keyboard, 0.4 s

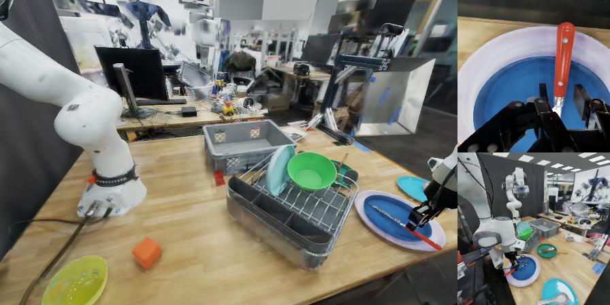R 585 483 351, 0 100 1, -94 0 -33, 34. Camera 536, 1 55 84, 100 -2 0

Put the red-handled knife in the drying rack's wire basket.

> f9
